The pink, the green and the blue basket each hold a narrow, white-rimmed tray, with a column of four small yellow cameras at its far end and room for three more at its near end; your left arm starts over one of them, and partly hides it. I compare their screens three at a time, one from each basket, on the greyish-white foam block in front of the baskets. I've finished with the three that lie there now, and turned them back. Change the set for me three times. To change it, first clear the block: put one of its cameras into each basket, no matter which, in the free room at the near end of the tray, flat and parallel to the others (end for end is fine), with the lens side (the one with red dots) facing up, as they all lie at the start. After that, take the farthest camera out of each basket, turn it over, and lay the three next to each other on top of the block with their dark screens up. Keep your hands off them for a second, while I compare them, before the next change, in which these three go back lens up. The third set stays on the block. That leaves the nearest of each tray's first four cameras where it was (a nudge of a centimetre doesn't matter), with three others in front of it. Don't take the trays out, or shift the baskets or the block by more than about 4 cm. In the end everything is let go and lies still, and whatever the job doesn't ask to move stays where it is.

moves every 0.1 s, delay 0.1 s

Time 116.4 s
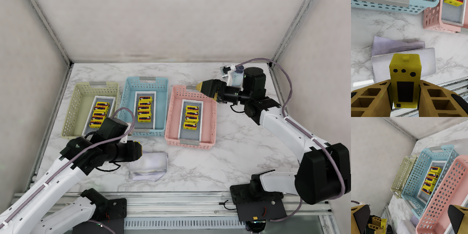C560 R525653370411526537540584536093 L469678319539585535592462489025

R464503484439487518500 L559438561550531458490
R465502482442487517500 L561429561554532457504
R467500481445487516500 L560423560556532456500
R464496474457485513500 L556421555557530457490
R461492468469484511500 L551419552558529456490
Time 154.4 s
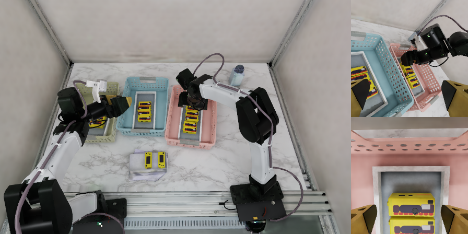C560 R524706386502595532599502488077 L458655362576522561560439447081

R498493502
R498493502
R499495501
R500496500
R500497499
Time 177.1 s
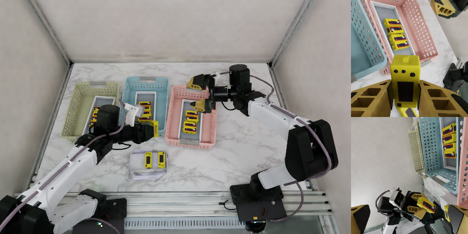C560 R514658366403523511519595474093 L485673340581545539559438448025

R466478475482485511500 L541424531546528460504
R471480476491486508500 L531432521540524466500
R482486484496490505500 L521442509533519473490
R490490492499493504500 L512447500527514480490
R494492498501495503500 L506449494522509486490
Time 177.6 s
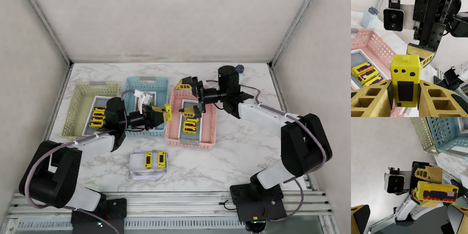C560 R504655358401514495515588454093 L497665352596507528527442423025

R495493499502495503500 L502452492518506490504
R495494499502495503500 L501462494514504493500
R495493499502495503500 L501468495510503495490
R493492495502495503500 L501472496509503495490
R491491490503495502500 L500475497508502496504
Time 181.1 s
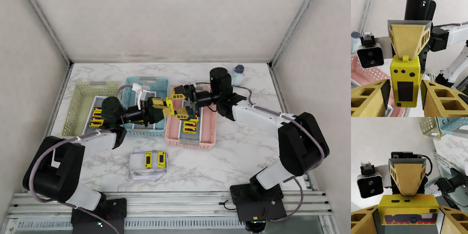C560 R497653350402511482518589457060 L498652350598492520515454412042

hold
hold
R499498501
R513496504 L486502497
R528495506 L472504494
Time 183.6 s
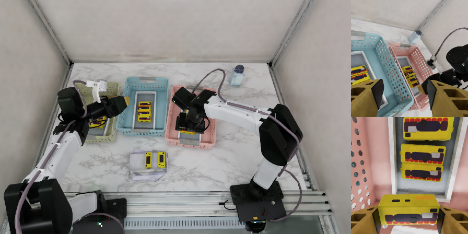C560 R516698349487599511599514491060 L458656362576522561559439447050

R506515498498503493490
R506515497498503493490
R506514497497502494490
R505509497498502496490
R504504498499501498490
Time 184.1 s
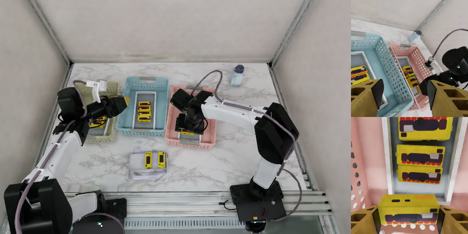C560 R517701349491599510599510489060 L458655362576522561559439447050

R503502498
R503501498
R502501498
R502501498
R502501498
R502501498
R502501498
R502501498
R502501498
R502501498
hold
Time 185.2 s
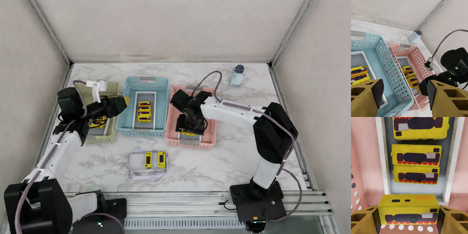C560 R517701348493599510599508488060 L458655362576522561559439447050

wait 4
R500502500499500499490
R500506499498500498490
R501510499497500497490
R501515498496500496490
R502520497495500495490
R502523497494500494490
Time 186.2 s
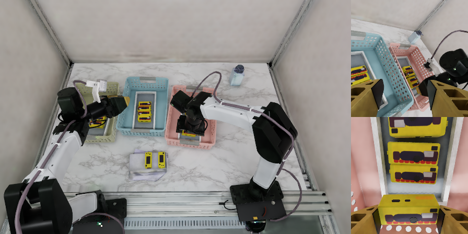C560 R518703348494600508599506488060 L458656362576522561559439447050

R502523497493500494490
R502522497494500494490
R501516498495500495490
R500510499496500497490
R499506500497500498490
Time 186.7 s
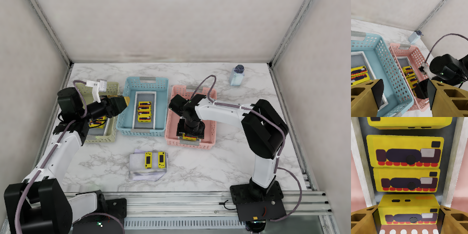C560 R519709346500600503599500488060 L458655362576522561559439447050

R498505500
R498505500
R498505500
R498503500
R498500501
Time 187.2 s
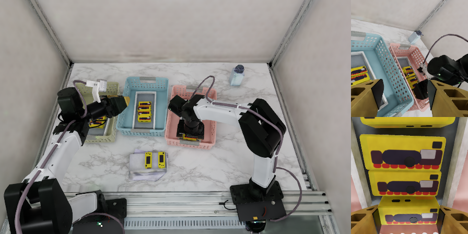C560 R520711346502600501599498488060 L458655362576522561559439447050

R498498501
R498499501
hold
hold
R499500500500500501514
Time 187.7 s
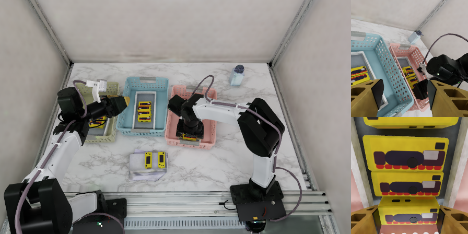C560 R519710346502600501599498488060 L458655362576522561559439447050

R500500500500500501513
R500500500500500500510
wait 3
R499481501505500505500
R499463502509500510500
R498433503516500517500
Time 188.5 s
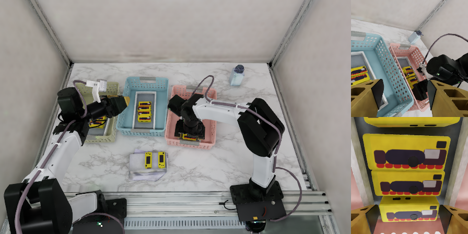C560 R519710346501600501599499488072 L458655362576522561559439447050

R497410503521500523500
R496406501521500524500
R496416498519500521500
R485446487511498513500
R471464479505497507500
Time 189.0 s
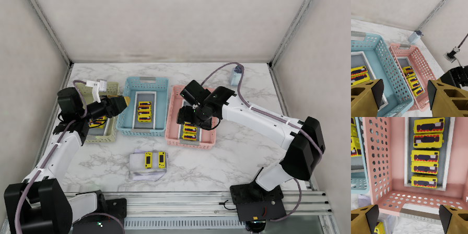C560 R517679347476594523596527491072 L458655362576522561559439447050

R452482465499495501473
R442495457495496497473
R437509452491496492485
R438514449490497489500
R445513453491499490500
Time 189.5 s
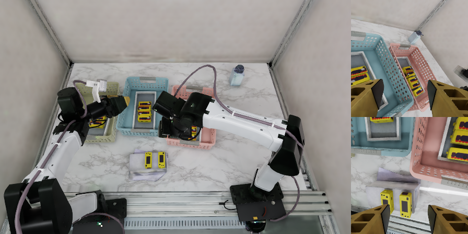C560 R494675330474596514597525504046 L458655362576522561559439447050

R451511456491500490500
R469523467492501488500
R481535477492502486500
R497536487494503486500
R502529493496503489500
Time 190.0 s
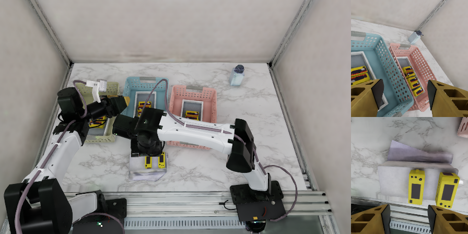C560 R475684317488599503599512507046 L458655362576522561559439447050

R503513495498503495500
R500501496
R499498496
R499498496
R499498496
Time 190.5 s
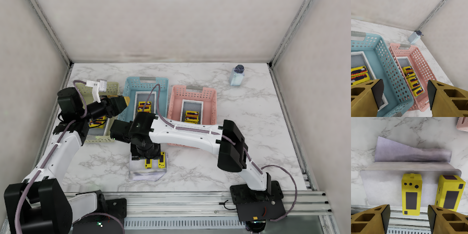C560 R476690316495600501600505505046 L458655362576522561559439447050

R499498496
R499498496
R499499497
hold
hold
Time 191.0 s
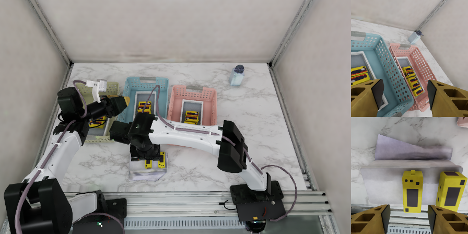C560 R476690315494600501600505504046 L458655362576522561559439447050

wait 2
R501506500500499498500
R502513501499499496500
R503521500499499494500
R503528500498499493500
R503524500499499494500
R503517501499499496500
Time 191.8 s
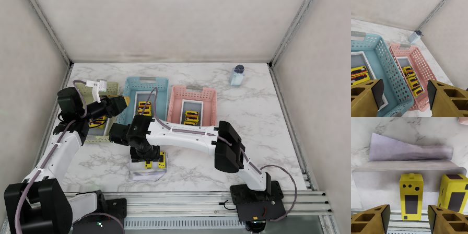C560 R476694315498600500600502504046 L458655362576522561559439447050

R502510501
R502509501
R502509501
R502509501
R502509501
R502508501
R502506501
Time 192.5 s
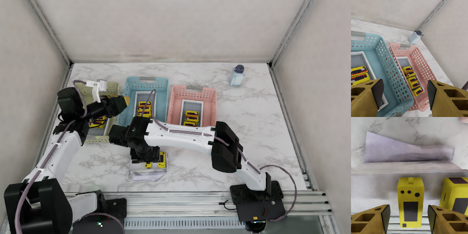C560 R476696315500600499600500504046 L458655362576522561559439447050

R501503501
R499501501500500500472
R499500501500500500472
R499500501500500500486
R499499501500500501493
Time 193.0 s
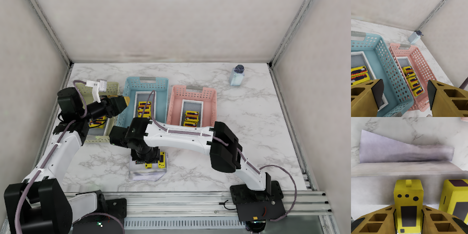C560 R477697314502600499600498504025 L458655362576522561559439447050

R499500500500500501493
R499499500500500501493
R499481500501500505504
R499462500503500510500
R501443503506499518490 L501500500499500500540
R503424506509497525490 L502500500498500499540
R508421516514492533504 L510499500490502495524
R509430525519488538500 L518499500482503491500
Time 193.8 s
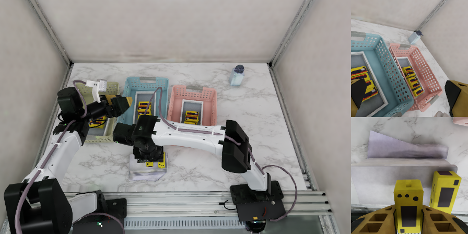C560 R479688314491600502599509507025 L458655362576522561559439447090

R515445537525484541500 L530499499469506484500
R512451547531480546500 L541502496459508479500
R507448551535477551500 L547505495450509475500
R501438551537475556490 L549505492445510473500
R496429549539473558490 L549504491443510472500
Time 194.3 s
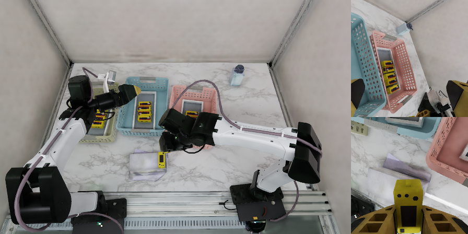C560 R496680326452586518586542530025 L469653365585525547542414470093

R496423545541471559504 L549501490442510471500
R499420540543469559500 L547499489445510473500
R504416534546468559500 L545494490450510474500
R506413526546468556500 L546490484463512480500
R508414519546469553500 L549488478473514485500
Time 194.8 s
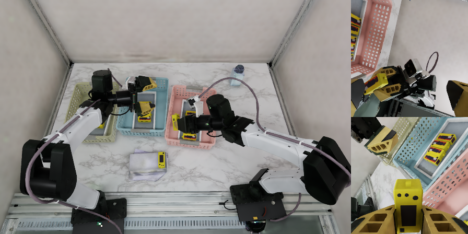C560 R503672347411539524545565562025 L487655364595519523512405530093

R507428508539474541500 L539490477484513490500
R508440498533480531490 L527494481490510494500
R507448490526485522490 L513499489494506497500
R504455484521489515504 L507502493496504499500
R503464486515493511500 L504504495497503500500
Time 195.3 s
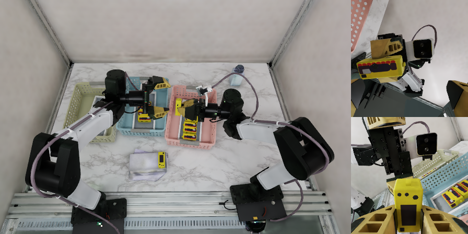C560 R505660354401501510509554584025 L499651358599512510506410544093

R502474490510496508500 L504504495497502500500
R502479493508497506500 L504504495498502500500
R502483494506498505500 L504504495498502500500
R502486496505499504500 L510503489498505500500
R502489498504500503500 L515503483498507500500
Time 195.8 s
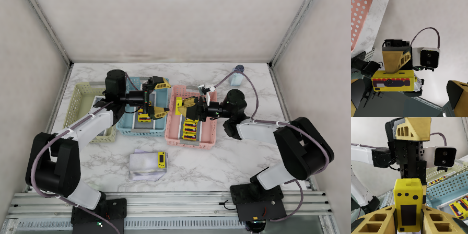C560 R504654351400494505501547588025 L499651358599511509506411545093

R502493499503500502500 L520503478498508500500
R501495499 L522503477498509500500
R501497500 L515503483498506500500
L507503490499503500500
L500503496
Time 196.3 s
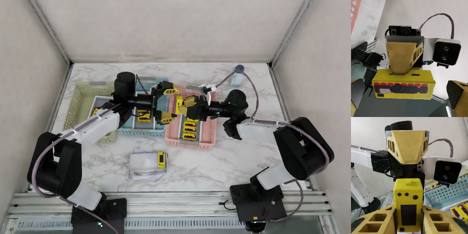C560 R505652350400492504500545589025 L506651351599511499510411545093

L499503498
L499503498
L499503498
L499503498
L499503498
L499503498
L499501498
